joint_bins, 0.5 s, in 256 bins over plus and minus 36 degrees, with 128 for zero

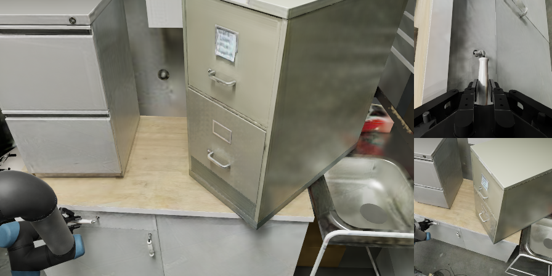R joints -154 -31 107 -202 -130 113, 596 258 -78, 68 -39 -62, -67 1 -74, 20. Camera -208 -288 976, 79 3 -61, 4 -100 0

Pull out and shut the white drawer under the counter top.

128 128 128 127 128 128 0
